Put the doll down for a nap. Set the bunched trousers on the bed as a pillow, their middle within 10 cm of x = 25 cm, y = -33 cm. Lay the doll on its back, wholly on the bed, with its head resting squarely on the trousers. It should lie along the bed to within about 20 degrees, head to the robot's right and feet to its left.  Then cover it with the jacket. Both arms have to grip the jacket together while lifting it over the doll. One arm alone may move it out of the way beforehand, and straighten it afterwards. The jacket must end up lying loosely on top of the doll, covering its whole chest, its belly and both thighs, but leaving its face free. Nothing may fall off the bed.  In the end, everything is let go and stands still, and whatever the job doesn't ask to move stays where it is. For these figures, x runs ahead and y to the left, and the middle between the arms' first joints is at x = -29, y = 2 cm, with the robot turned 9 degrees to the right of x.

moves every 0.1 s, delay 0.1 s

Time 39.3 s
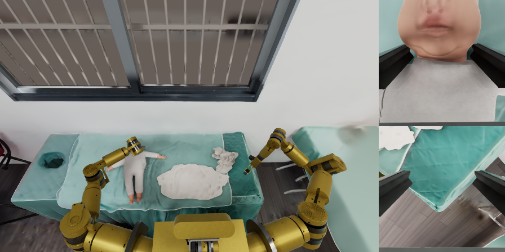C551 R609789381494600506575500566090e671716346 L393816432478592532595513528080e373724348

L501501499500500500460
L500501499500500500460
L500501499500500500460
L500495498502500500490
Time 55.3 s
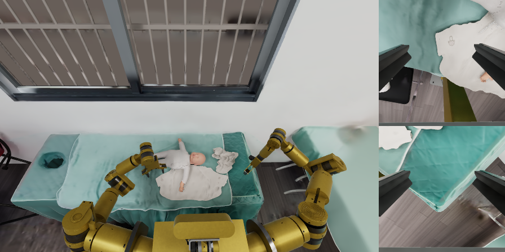C551 R609790381494600506575500566090e671716346 L444797374500600501594499533091e396739346

L495501498500496501500e498502499
L497500499e499501500
hold
hold
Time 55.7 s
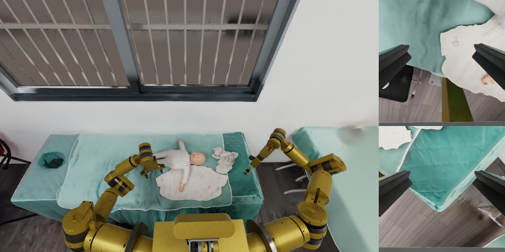C551 R609790381494600506575500566090e670716347 L443797374499600501593500536091e396740346

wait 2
R496500502501499500500e497501502
R483502510502496501500e488503508
R464505520502492502500e475507516
R446506527503489503500e461509522
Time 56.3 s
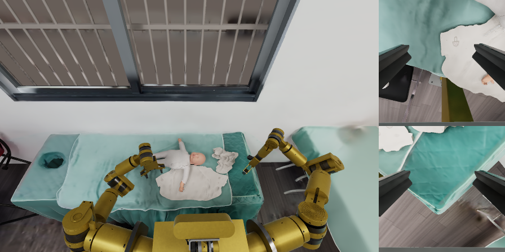C551 R603791385493599508571499570090e664717350 L443798374500600501593500536091e395740346

R430507530504486504500e450509525
R419507530505483503500e439508525
R411506528507481501500e430504524
R406504523508479499500e423500519
